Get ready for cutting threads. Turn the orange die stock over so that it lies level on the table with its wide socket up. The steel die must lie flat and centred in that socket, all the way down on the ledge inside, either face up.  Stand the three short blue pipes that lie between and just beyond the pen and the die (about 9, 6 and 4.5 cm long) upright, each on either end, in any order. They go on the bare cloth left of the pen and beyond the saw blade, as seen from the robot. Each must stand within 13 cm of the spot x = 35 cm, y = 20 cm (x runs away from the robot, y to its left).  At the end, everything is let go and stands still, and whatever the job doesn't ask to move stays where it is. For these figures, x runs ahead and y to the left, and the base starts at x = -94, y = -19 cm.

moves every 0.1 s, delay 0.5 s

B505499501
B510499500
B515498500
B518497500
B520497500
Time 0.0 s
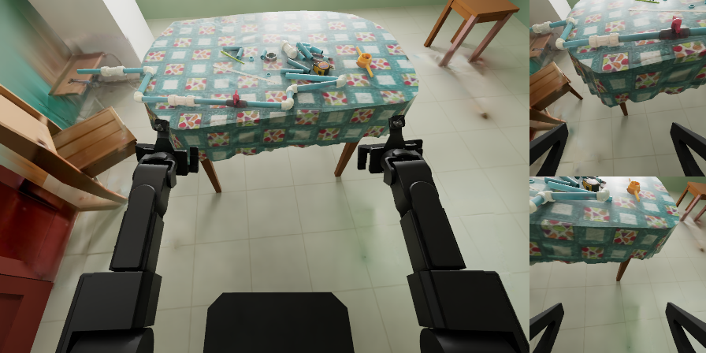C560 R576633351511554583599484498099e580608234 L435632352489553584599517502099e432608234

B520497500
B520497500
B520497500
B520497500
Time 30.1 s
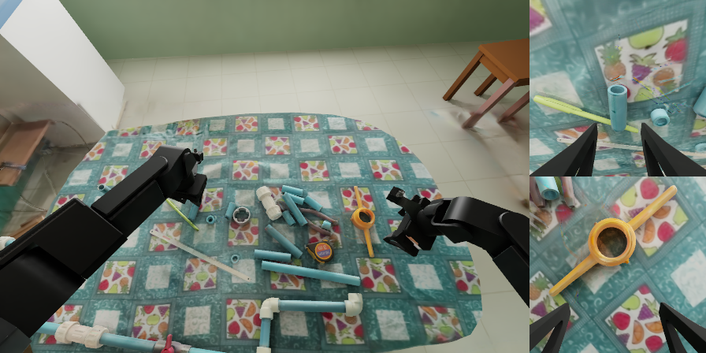C560 R577651299474594522563499578086e616586219 L443654318496599483598500480041e405586261

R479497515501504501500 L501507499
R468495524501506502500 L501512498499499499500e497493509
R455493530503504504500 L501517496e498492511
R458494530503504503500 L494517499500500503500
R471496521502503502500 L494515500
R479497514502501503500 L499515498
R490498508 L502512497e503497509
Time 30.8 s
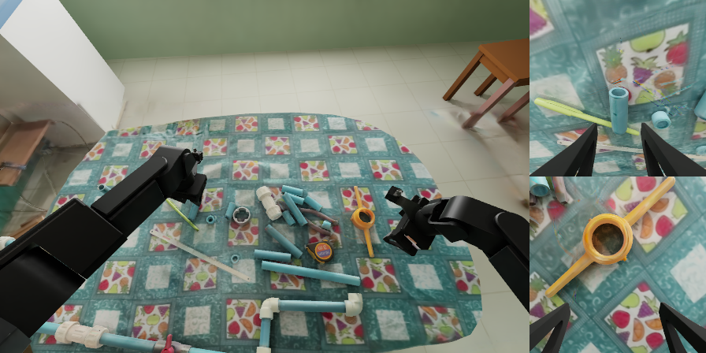C560 R574652301478595521567500574086e613588221 L444656318501599484598496482041e405585262

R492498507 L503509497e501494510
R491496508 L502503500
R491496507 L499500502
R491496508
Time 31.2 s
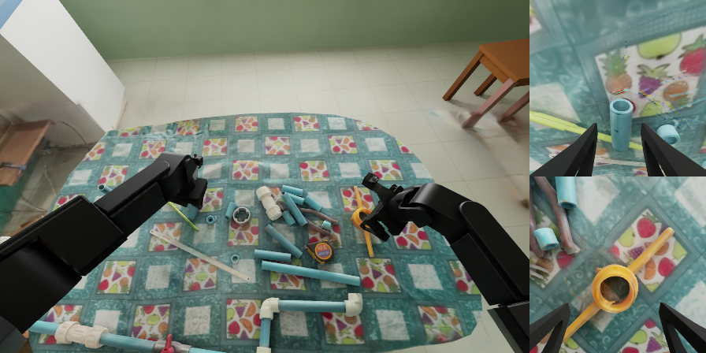C560 R564651307477595523570499572086e606594225 L441661319497599485598500482041e405584264

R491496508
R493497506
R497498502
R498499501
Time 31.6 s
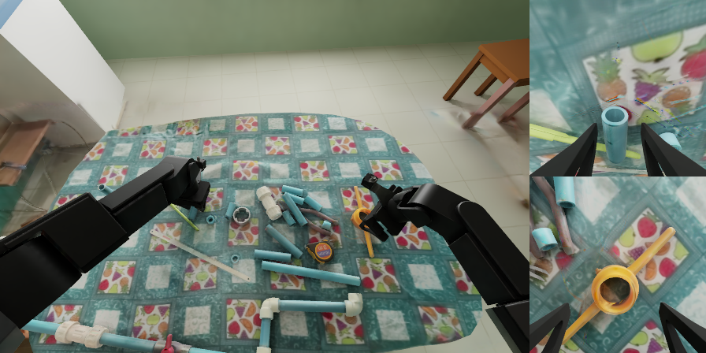C560 R565652307478595523570499571086e606594225 L443663318498599484598499481041e405583266

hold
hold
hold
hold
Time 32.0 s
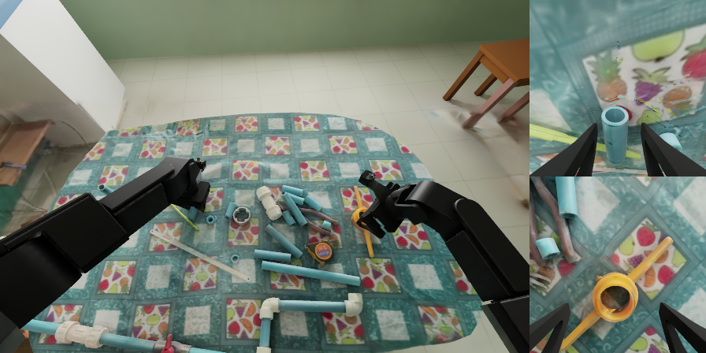C560 R563651309476594524570499571086e605595226 L443664318498599484598499481041e405583266

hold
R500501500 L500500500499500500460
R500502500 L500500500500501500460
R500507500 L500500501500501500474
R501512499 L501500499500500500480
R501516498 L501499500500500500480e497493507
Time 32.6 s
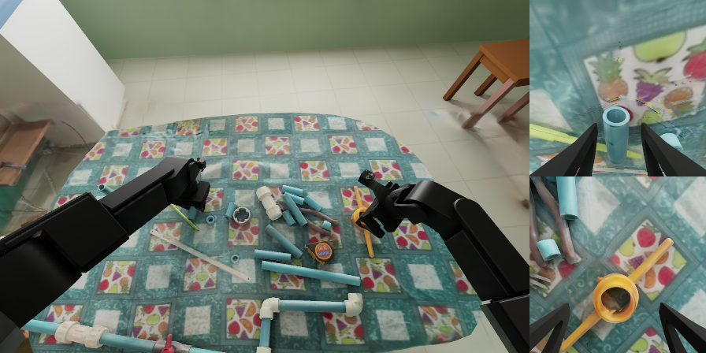C560 R562651309476594524570500571086e605595227 L443664318498599484598499482041e405583266

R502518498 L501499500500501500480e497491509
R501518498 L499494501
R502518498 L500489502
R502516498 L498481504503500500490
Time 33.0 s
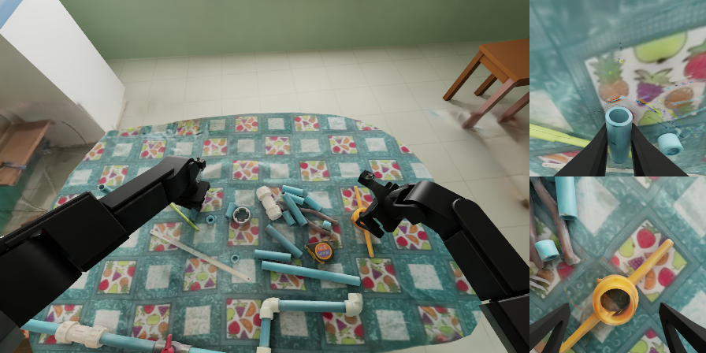C560 R562652309476594525570499571086e604595227 L443664318498599483598499481021e405583267

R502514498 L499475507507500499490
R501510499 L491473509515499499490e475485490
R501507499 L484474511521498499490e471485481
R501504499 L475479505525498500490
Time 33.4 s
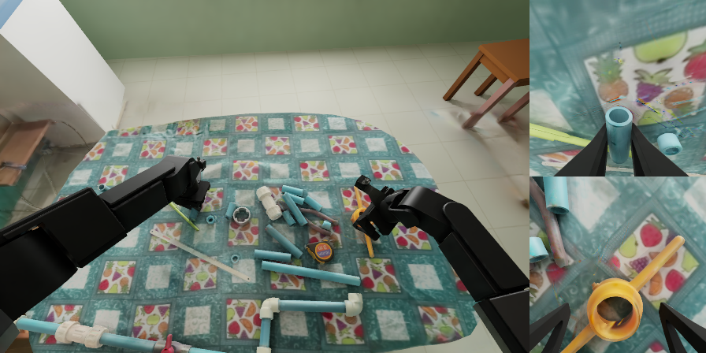C560 R562658309476594525570499571086e603596227 L443663318497598482598500482021e404580269

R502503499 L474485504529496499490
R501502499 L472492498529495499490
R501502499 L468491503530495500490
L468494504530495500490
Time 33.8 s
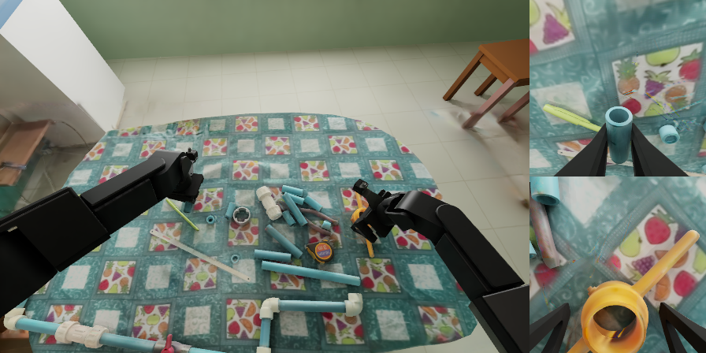C560 R562662309476594524570500571086e603596228 L437654323497600501599503487021e397577264

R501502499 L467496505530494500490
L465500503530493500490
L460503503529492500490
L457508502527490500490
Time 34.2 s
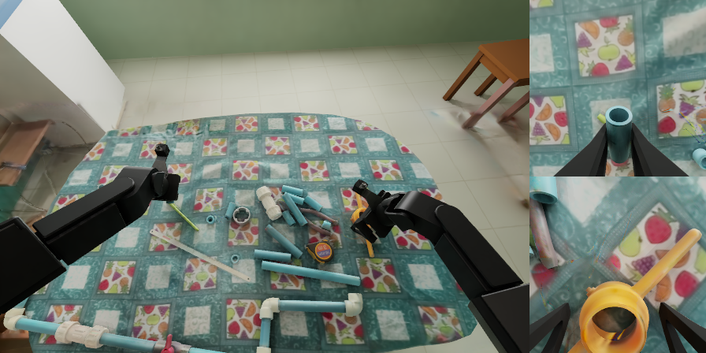C560 R563662309476594524570500571086e602596228 L426650327495592539600508496021e388575252

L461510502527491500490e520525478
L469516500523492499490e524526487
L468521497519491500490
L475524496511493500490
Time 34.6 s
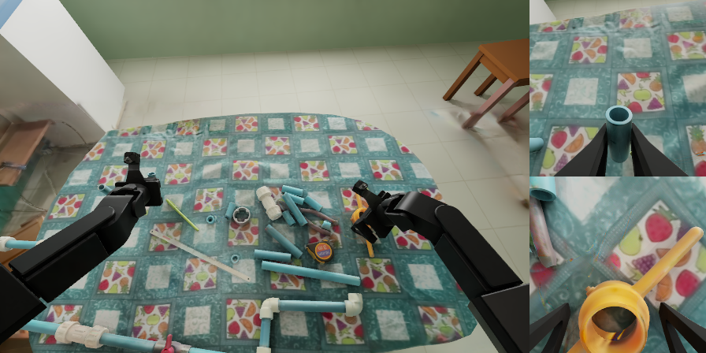C560 R563663309476594524570500571086e602596228 L413645333491562578600507507021e386578239

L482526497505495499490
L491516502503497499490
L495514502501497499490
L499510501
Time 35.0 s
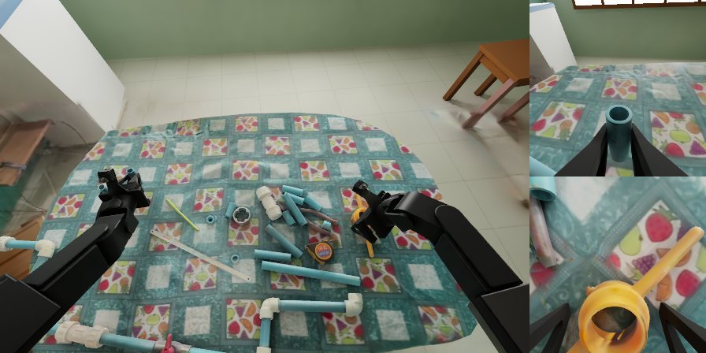C560 R563663309476594524570499571086e602596228 L400644336483524596599502517021e391585232

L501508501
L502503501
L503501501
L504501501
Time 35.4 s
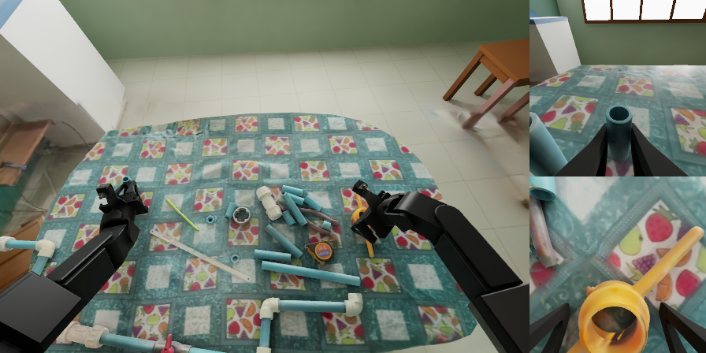C560 R563663309476594524570499571086e602596229 L394652335479516596598501521021e396589235

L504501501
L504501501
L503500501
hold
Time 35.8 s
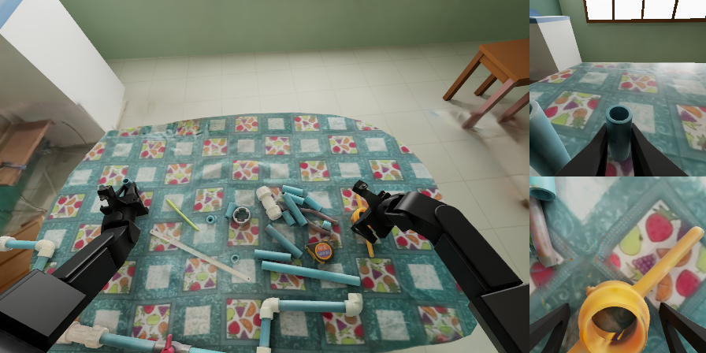C560 R563663309476594524570499571086e602596228 L393654335478516596598501522021e397589236

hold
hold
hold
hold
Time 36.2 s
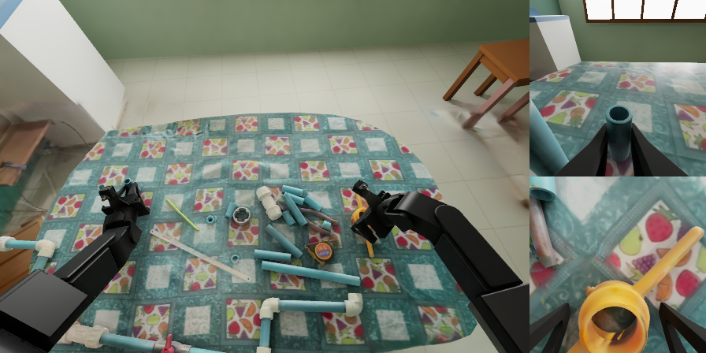C560 R563663309476594524570499571086e602596229 L394654335478516596598500522021e398590236

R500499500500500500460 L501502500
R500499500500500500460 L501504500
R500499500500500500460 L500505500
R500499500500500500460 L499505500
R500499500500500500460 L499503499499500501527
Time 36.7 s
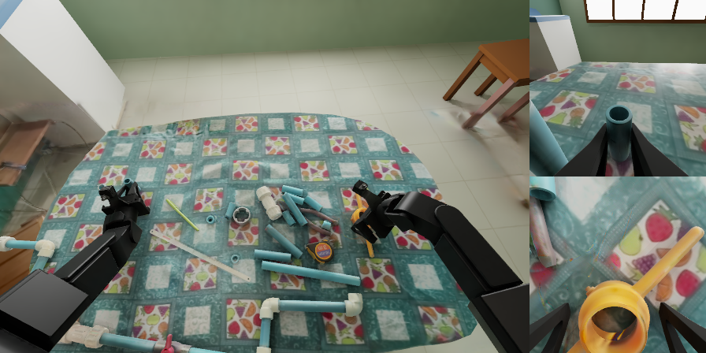C560 R563663309476594524570499571086e602596229 L394654335478516596597500522021e398590236

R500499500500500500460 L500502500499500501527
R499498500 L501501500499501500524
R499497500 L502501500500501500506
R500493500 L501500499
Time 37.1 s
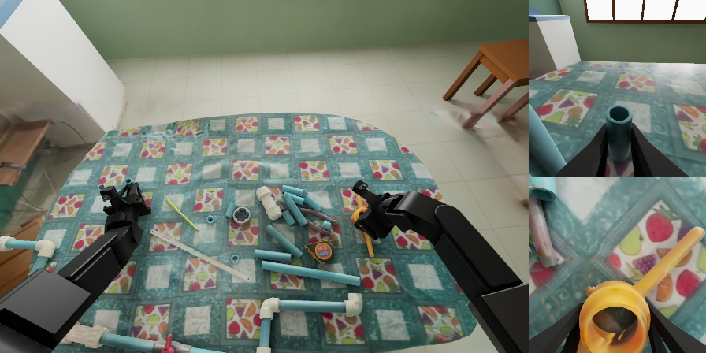C560 R563663309476594524570500571058e602596229 L394655335478516596597499522021e399590236

R500488501 L500500498
R498478502501501502490 L501498494
R497470503501501503490 L503496490
R495459506499503506490 L507491484500502500507
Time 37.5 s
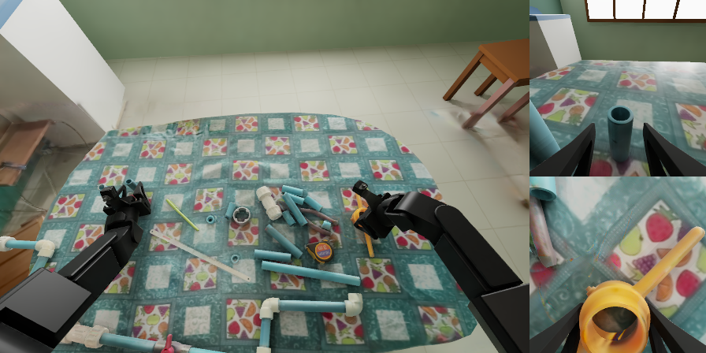C560 R563663309476594524570500571058e602596229 L394655335478516596597499523046e399590237

R491454506495506509490 L508489478499502499507
R484448510491510513490 L513481477500506497518
R475443516489512517490 L520474480502510495515
R468443521489513520490e494502525 L537471483503518491521
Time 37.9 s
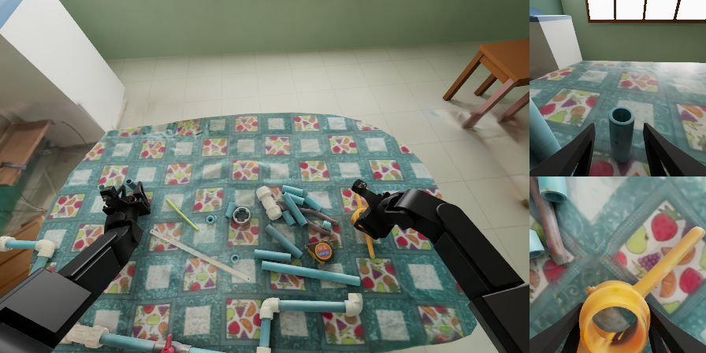C560 R561659308476595520570502571058e602596228 L394655335477516596597500523046e398590236

R468447519487514521490e503495527 L548472485502524488514
R473463512485511517490 L554472487501527488519
R476475510485511517490 L558475486501528487513
R473486510483512519490e495500515 L561476485501529486507e490489502
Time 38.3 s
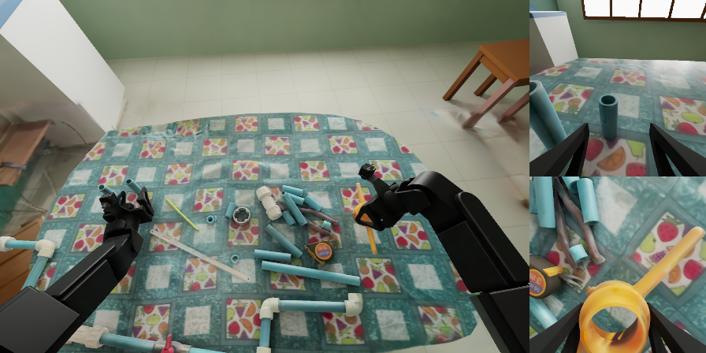C560 R555642307461592505576529557058e601597231 L400650328484518597598496517065e394588228

R468494510482512521490e488504514 L560477487500529487500e494493508
R469499509481513520490 L557474490502529488500
R470500508481513520490 L556471493503529488500
R468496510481514522490e480508505 L555474492502528488500
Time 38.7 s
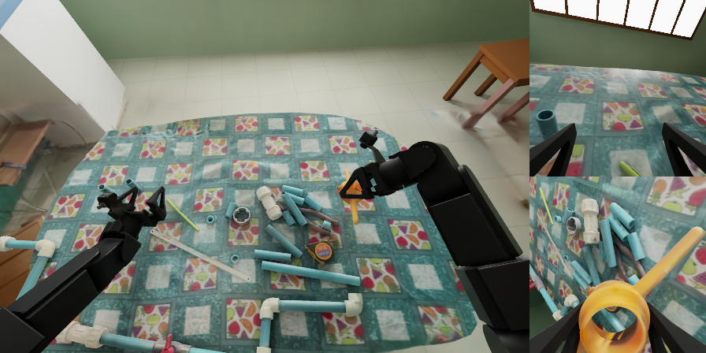C560 R543628312438578497574559533058e598598238 L418641325517515597597480486086e388582225

R472496512481515522490e485505505 L554479490501528488500
R476499510482513518490 L552485492501526489500
R471498510481513520490 L554487494501524489500
R471495509484512520490e476508499 L553493495500519492500
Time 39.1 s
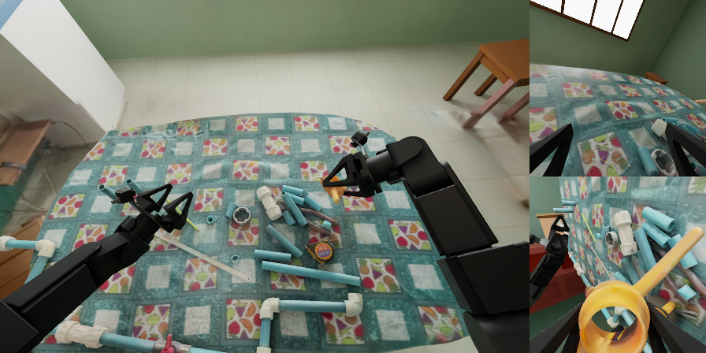C560 R531626315418556491556583501058e593599242 L444632320557505582576460449089e387581229

R479499507485511517490e485505497 L548498498499514495500e528517523
R490504501489507509490 L539503499499509497500e525516514
R491503500493505507490 L533505503500503498500
R494497499497502506490 L520505503
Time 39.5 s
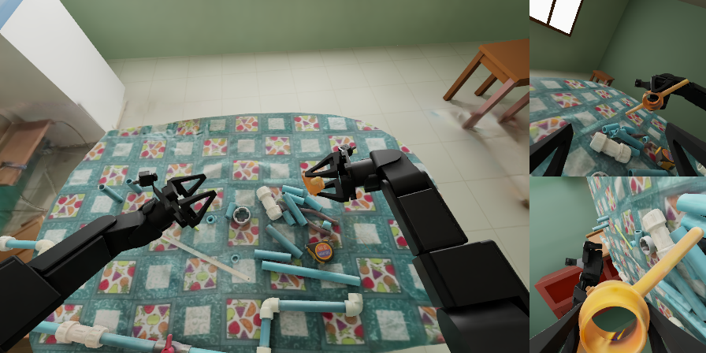C560 R519625319404528499527590467058e585603243 L466620316584489553542451423089e390582241

R501498500499502503490e508498501 L512504501
R504499500e511497500 L505504499
R506503496 L503504498
R507501499 L502504497
